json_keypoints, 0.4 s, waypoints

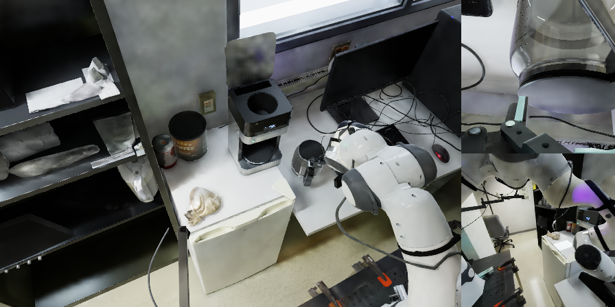R 679 -209 52, 71 -5 -70, -2 100 -9, 84. Camera 78 532 1267, 53 -26 -81, -44 -90 0
{"arm": {"points": [593.4, -203.5, 135.9, 679.8, -260.7, 56.2, 677.3, -157.3, 46.9]}}

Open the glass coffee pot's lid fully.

{"arm": {"points": [594.2, -205.8, 119.9, 681.6, -261.3, 40.2, 677.3, -158.4, 30.9]}}
